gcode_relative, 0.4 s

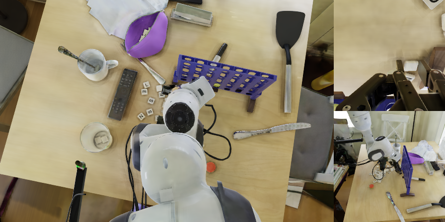R 551 274 16, 43 8 -90, -19 98 0, 28. Camera 297 236 1051, 16 6 -99, 39 -92 1

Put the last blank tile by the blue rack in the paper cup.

G91 G1 X0.6 Y-1.2 Z-1.1 A-0.1 B0.4 C-0.2 S28.1
